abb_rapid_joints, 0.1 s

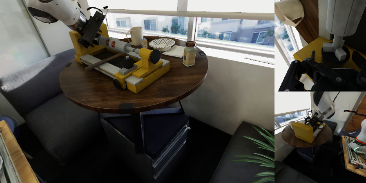R joints 26 12 -8 -121 91 171 -165, 663 165 114, 62 35 -70, -76 4 -65, 89. Camera 218 -588 370, 54 59 -60, 67 -73 -11
MoveAbsJ [25.7,12.4,-8.0,-121.2,91.1,170.8,-165.1], vmax, fine, tool0;
g_MoveTo 88.8;

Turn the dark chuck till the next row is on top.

g_MoveTo 84.7;
